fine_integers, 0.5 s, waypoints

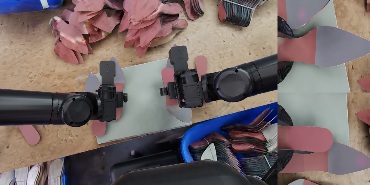R 343 -152 107, 29 -1 -96, -4 -100 0, 49. L 377 65 61, 34 -7 -94, -20 -98 0, 48. Camera 165 17 760, 29 -6 -96, -21 -98 0
34262,-15193,10684,31041,-650,4608,4866,37655,6545,6126,30406,-3091,5394,4841

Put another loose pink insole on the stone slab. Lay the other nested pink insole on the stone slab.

33773,-13978,10342,31068,-360,4605,2778,37650,6556,6125,30409,-3083,5390,2816
